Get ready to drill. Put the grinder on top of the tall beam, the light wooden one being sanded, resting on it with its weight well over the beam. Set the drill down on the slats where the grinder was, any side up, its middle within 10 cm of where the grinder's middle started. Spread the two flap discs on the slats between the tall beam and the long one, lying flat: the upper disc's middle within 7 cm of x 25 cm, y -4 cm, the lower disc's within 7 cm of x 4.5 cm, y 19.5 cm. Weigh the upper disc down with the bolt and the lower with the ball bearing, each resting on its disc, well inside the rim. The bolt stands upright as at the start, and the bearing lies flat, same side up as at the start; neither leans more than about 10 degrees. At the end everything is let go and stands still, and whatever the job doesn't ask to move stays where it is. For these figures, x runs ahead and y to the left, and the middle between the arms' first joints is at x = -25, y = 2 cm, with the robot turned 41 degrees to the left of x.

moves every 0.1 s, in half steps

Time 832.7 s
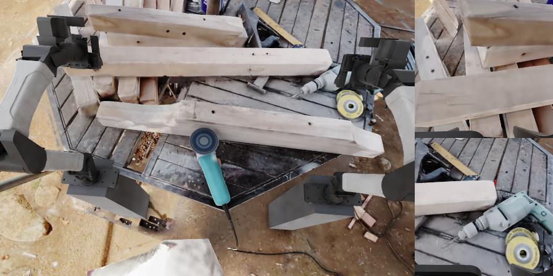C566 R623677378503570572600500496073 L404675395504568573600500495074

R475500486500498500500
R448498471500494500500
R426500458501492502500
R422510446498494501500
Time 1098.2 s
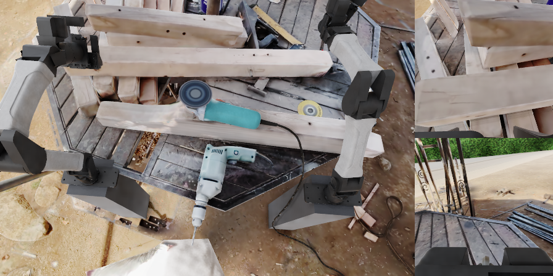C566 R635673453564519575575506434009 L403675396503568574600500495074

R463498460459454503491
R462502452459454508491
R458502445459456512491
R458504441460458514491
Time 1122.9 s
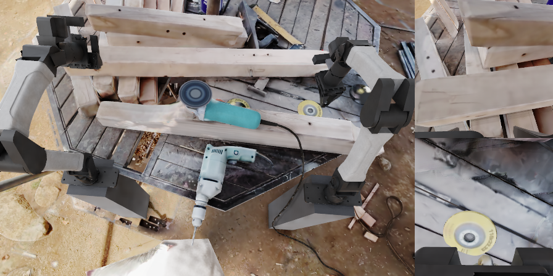C566 R620713378500600500599500516020 L403675396503568574600500495074

R448514514
R466518513
R481520515
R488526515504504500500
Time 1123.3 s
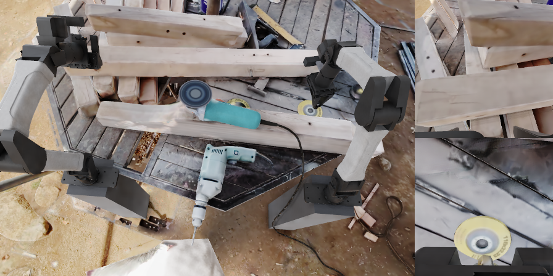C566 R614717378500600497598501519020 L403675396503568574600500495074

R487534514
R489532508
R489524506
R489514506
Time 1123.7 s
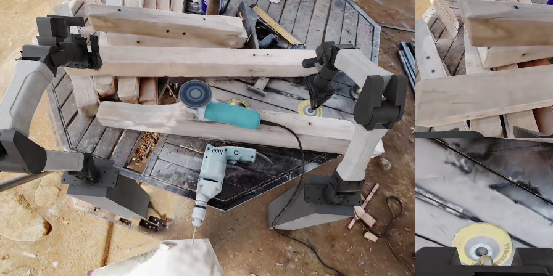C566 R613720380500600498598501518020 L403675396503568574600500495074

R489514506
R490520503
R492522502
R491524500
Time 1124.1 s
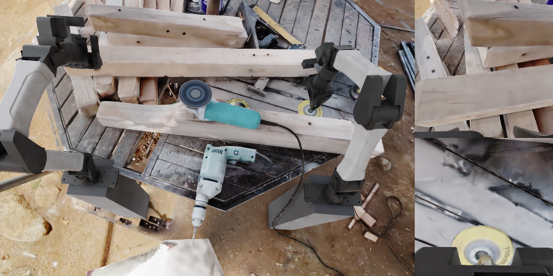C566 R613722380500600498598501517020 L403675396503568574600500495074

R492524502
R492520502
R492516502
R492510502
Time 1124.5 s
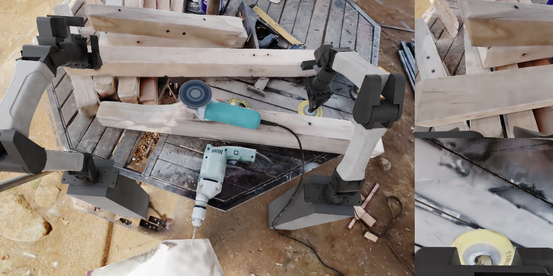C566 R613724380500600498599501517020 L403675396503568574600500495074

R492508502
R491508500
R491508500
R493506499
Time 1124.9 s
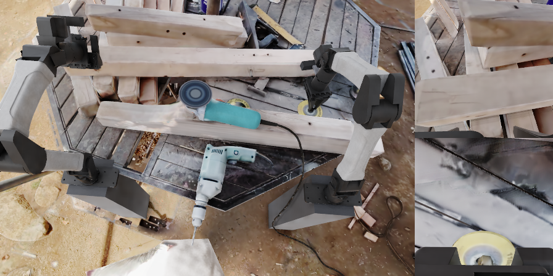C566 R613724380500600499599500517020 L403675396503568574600500495074

R495504498
R497504499
hold
hold
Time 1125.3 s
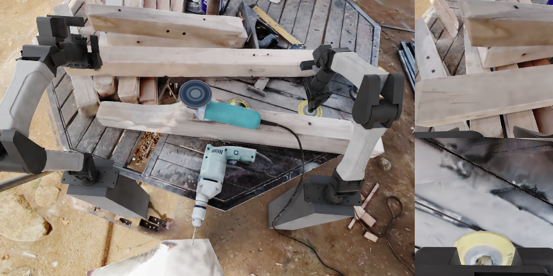C566 R613724380500600499599500517020 L403675396503568574600500495074

hold
hold
R500502500500500500540
R499502498500500500540
R499500498500500500540
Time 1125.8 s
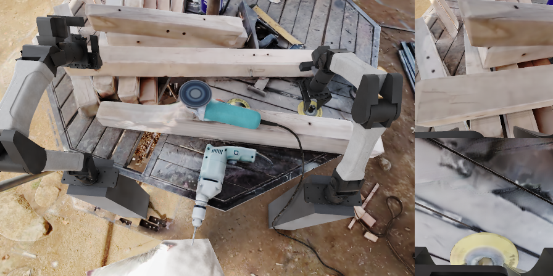C566 R612726380501600498599500517059 L403675396503568574600500495074

R501494502503500501522
R503492505503500501507
R502492504
R502492504
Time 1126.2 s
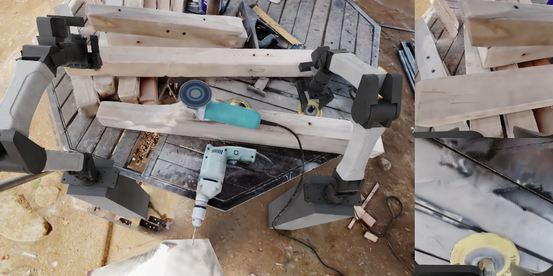C566 R612726380501600498599500517072 L403675396503568574600500495074

R502492504
R502492504
R501462502
R499434503
R505396513508500503500
R509368522514500502500
R521368543528498506500
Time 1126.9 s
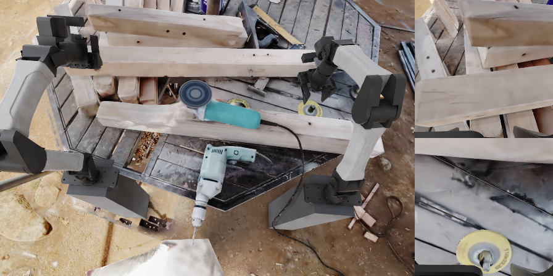C566 R612715385500600504599499517072 L403675396503568574600500495074

R535378558538498507500
R542402564538498507500
R542420566538496507500
R532434565537494506500
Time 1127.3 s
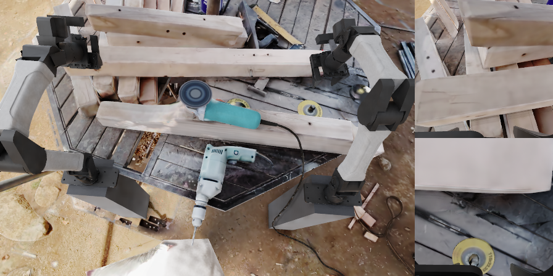C566 R618703395497598521599500516072 L403675396503568574600500495074

R528440575539492506500
R529438586544494506500
R534434600547494507500
R527448578537496506500
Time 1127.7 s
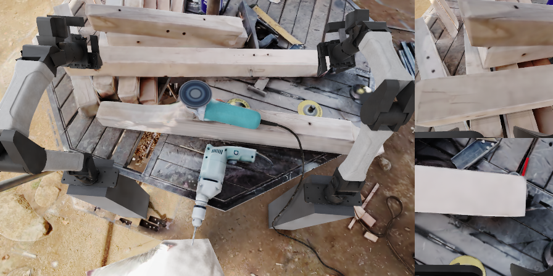C566 R621698404494593535599500517072 L403675396503568574600500495074

R526458579534496505500
R525476577529494503500
R526482579527496504500
R528488575524496503500
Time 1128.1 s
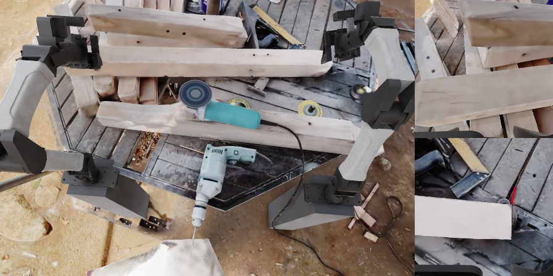C566 R624692415491586550599500517072 L403675396503568574600500495074

R523492558519496501500
R520490551516496501500
R516490544514496502500
R518490543514498502500
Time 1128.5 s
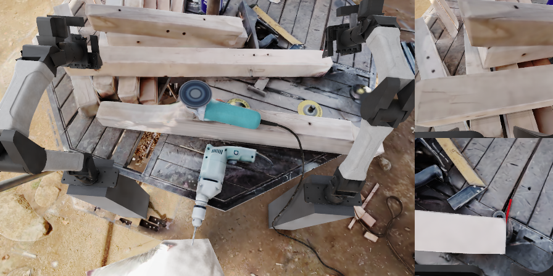C566 R626691421490582556598500518072 L403675396503568574600500495074

R520494537512498501500
R519496533512498501500
R518496534511498499500
R517496532511498499500
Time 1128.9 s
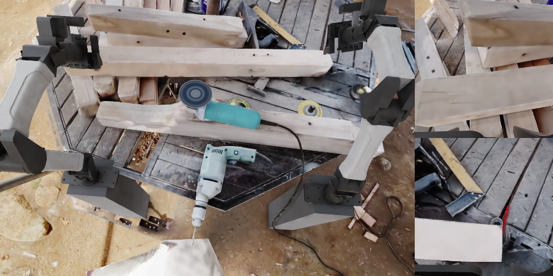C566 R627690424489580559598500518072 L403675396503568574600500495074

R516498530509498500500
R516498526507498501500
R515498519
R513498516
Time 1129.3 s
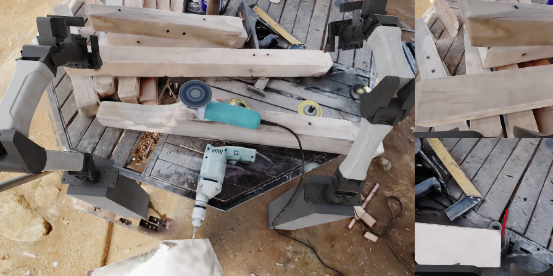C566 R628690426489578561598500518072 L403675396503568574600500495074

R512500514
R511500512
R511500512
R510500511
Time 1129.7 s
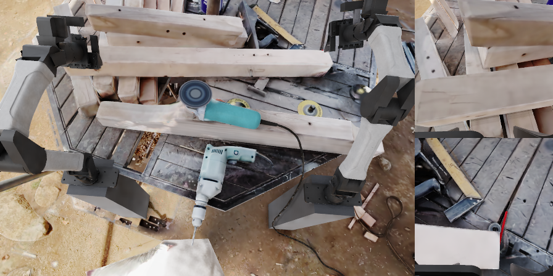C566 R628690427488578562598500518072 L403675396503568574600500495074

R508502507
R504502503
R501500502
hold
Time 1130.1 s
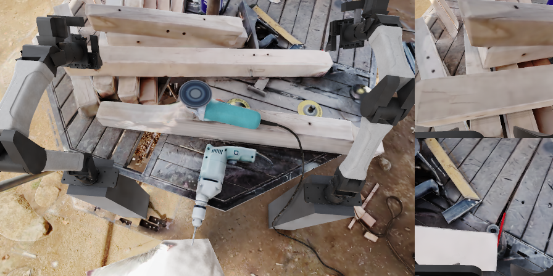C566 R629690428489577562598500519072 L403675396503568574600500495074

hold
hold
hold
R502502504500506509500
R506502508502512517500
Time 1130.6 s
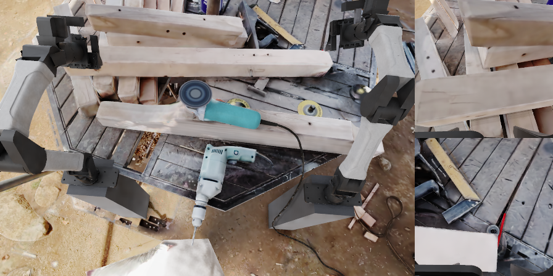C566 R630690428488577563598501518072 L403675396503568574600500495074

R512502514506520529500
R516502521509528538500
R515504524510532545500
R510512524508532550500
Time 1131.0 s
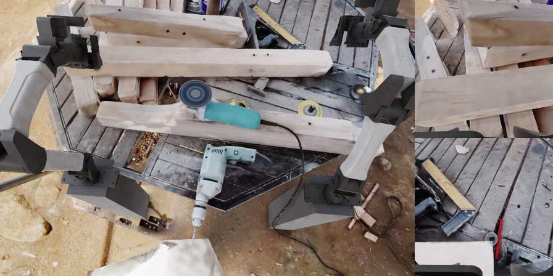C566 R633688431485572568599512509072 L403675396503568574600500495074

R505518522505532552500
R501516524506530554500
R501516524506530554500
R501520524506530555500
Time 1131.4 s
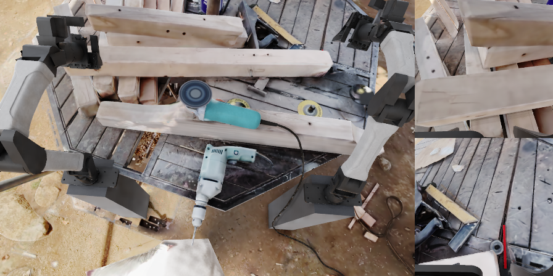C566 R637689435480563575593537494072 L403675396503568574600500495074

R500520525505532556500
R498520526503530557500
R493520531503530557500
R491520530501528558500
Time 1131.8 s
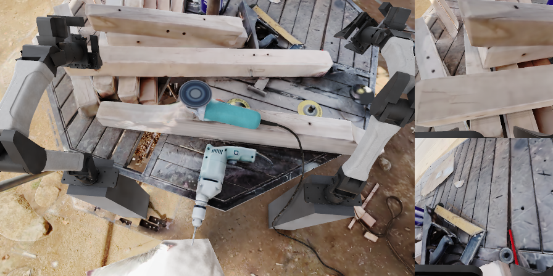C566 R638691440477555580579559483072 L403675396503568574600500495074

R488526529498526560500
R487528527496526561500
R485530528494524562500
R484532526494524562500
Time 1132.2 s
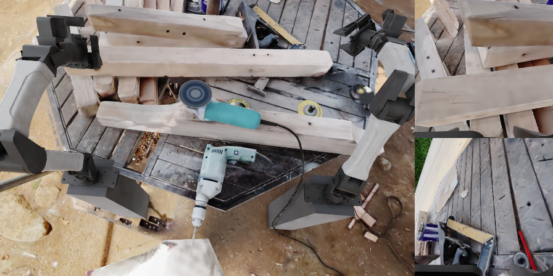C566 R637694445473548583559577475072 L403675396503568574600500495074

R483534527493522560500
R481538524493522560500
R479558520496514552500
R477572512496508545500
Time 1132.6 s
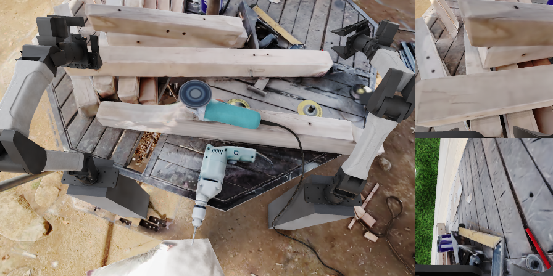C566 R635700449469542585536588470072 L403675396503568574600500495074

R480562506497504533500
R479558500499500523500
R480544497503498514500
R479536495505496509500
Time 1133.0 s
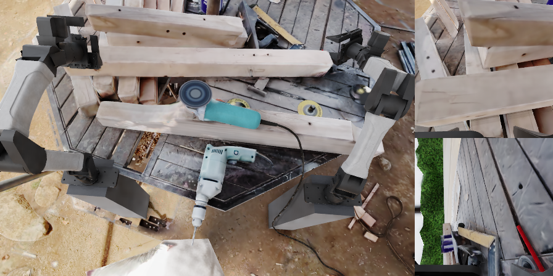C566 R633708449465539585527591470072 L403675396503568574600500495074

R483534493502496508500
R479536491499496507500
R479538491497496508500
R478538489497498506500
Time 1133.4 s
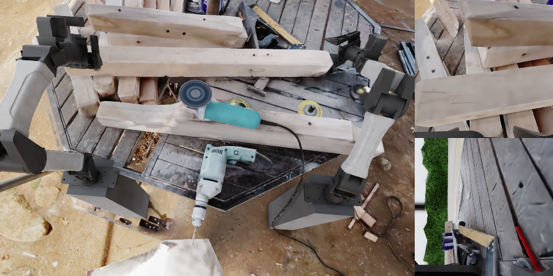C566 R632711450464535586527592474072 L403675396503568574600500495074

R480536488495498507500
R481536490495498507500
R484536490495500507500
R484540490494500505500
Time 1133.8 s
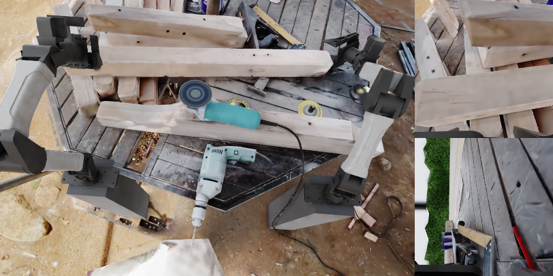C566 R632713450463534586527593475072 L403675396503568574600500495074

R483538489492500506500
R483534489492500506500
R483530489492500506500
R483526489492500506500
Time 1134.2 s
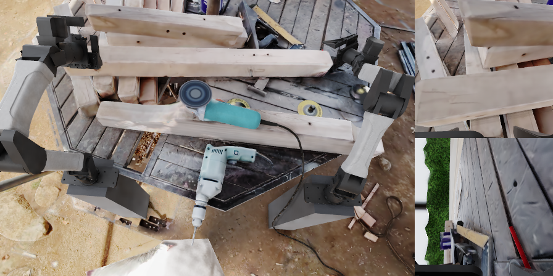C566 R632714450463534586527593475072 L403675396503568574600500495074

R483526489492500506500
R483526489492500506500
R483526489490500507500
R488522490492500506500
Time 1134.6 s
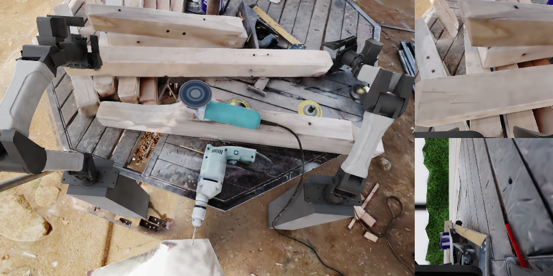C566 R632716449463535586526593473072 L403675396503568574600500495074

R491512496495500503500
R491512496
R493512495
R494512497
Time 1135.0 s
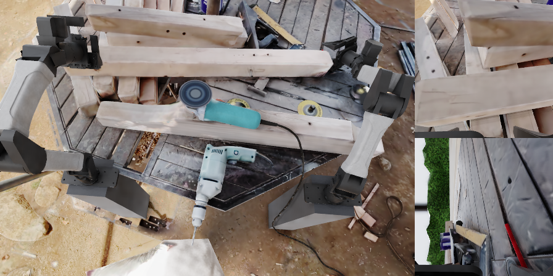C566 R632716449463535586525593473072 L403675396503568574600500495074

R494512497
R494510497
R494510497
R495510496
R498510496
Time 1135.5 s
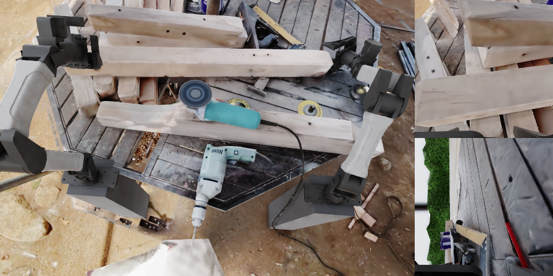C566 R631716449463535586525593473072 L403675396503568574600500495074

R498510496
R500510496
R500510496
R500510496
R500510496
R500508496
R500508496
R500508496
R498508496
R498508496
R501508497
R502508508496502502500
R505510518496504500500
R505508518496504500500
R509510525496506500500
R512508527500506500500
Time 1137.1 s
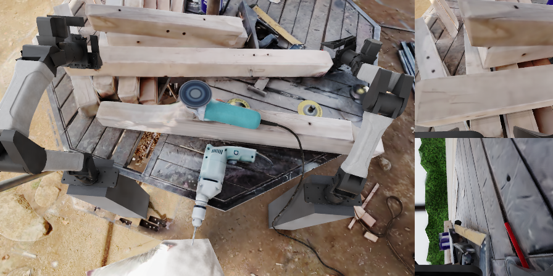C566 R631716449462537585524592470072 L403675396503568574600500495074

R514508531502508499500
R522508529501510497500
R527508526501512497500
R534508525503512496500
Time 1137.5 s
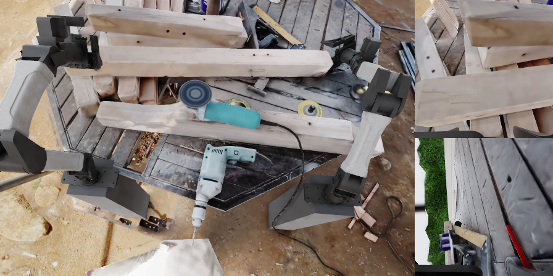C566 R630716451462538584523592469072 L403675396503568574600500495074

R536508526503514496500
R535508524504514495500
R534508523503512494500
R534508523503512494500
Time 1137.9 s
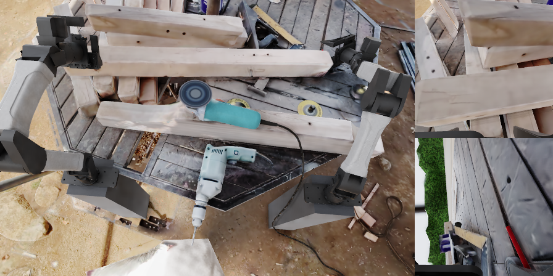C566 R631716451462538584522592468072 L403675396503568574600500495074

R534508523503512494500
R534508521505512493500
R534508521505512493500
R530508518505512493500
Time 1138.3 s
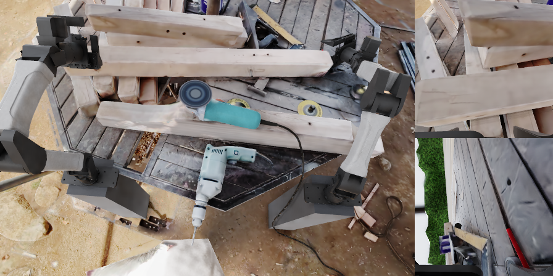C566 R631716452462538584522592468072 L403675396503568574600500495074

R524508515504510495500
R521508509504508495500
R518508509504506495500
R518508509503506496500
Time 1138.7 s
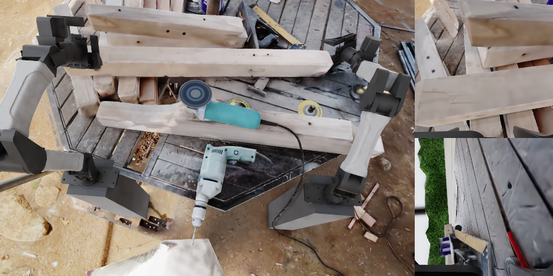C566 R632716453464538585522592469072 L403675396503568574600500495074

R517508507503506496500
R517508507503506496500
R516508505502506495500
R515508503503506496500
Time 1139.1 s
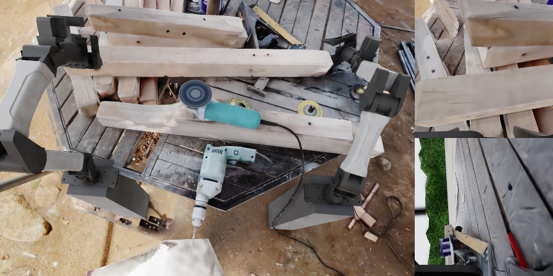C566 R632716454465537586522592469072 L403675396503568574600500495074

R515508503501506497500
R515508503501504497500
R514508502
R512508501
R512508501
R512508501
R512508501
R512508501
R512508501
R512508501
R512508501
R512508501
R518508500
R525508500
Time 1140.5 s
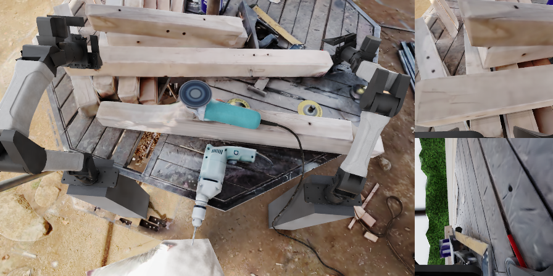C566 R632716454465537586522593469072 L403675396503568574600500495074

R527508499
R531508499
R534508496
R536508495
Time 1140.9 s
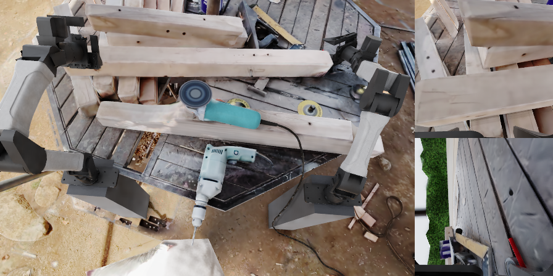C566 R633716455466536587523593470072 L403675396503568574600500495074

R532508492
R528508492
R524508490
R524508490
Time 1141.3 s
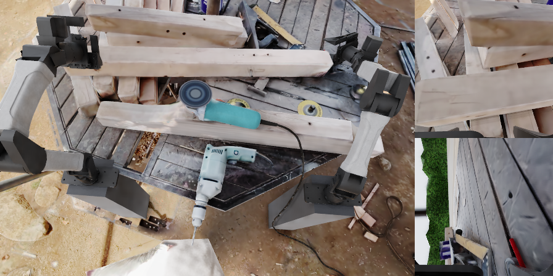C566 R635716455466536587523593471072 L403675396503568574600500495074

R524508490
R520508492
R516508492
R510508493
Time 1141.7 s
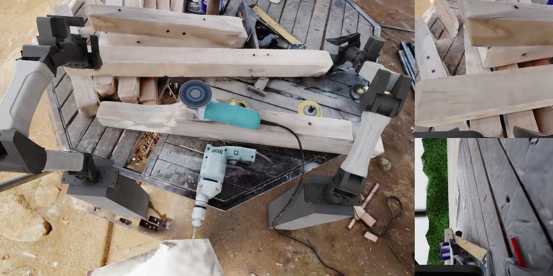C566 R637716455467536587523593471071 L403675396503568574600500495074

R503508494
R500506496
R499506494
R499506494
R499506494
R499506494
R499506494
R498506496
R498506496
R498506496
R498506496
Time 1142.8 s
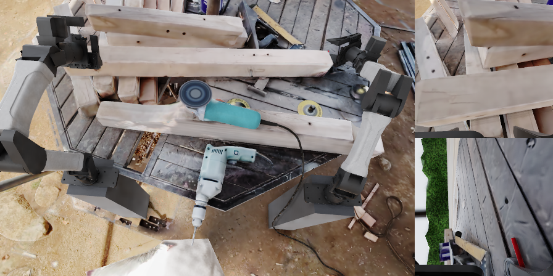C566 R638716455467536587523593470071 L403675396503568574600500495074

R496506497
R496506497
R496484497502500499500
R497464499505500497500
R497446499507500496500
R498426501511500494500
R498428501511500494500
R496428502512500496500
R495428503512500496500
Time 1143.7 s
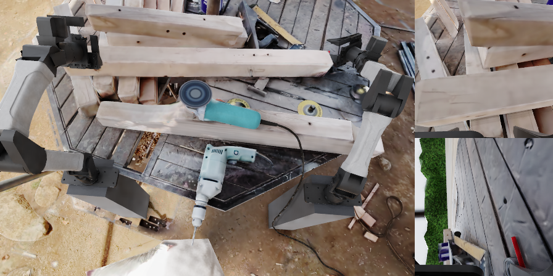C566 R638716454467537587524592469071 L403675396503568574600500495074

R495428503513500495500
R495428503513500495500
R496428505513500495500
R494430505514498497500
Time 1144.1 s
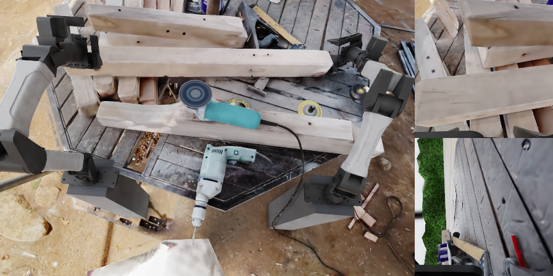C566 R639716453469539587524591467071 L403675396503568574600500495074

R492430506515498499500
R491432509517496498500
R492434511519496497500
R493438513520496499500
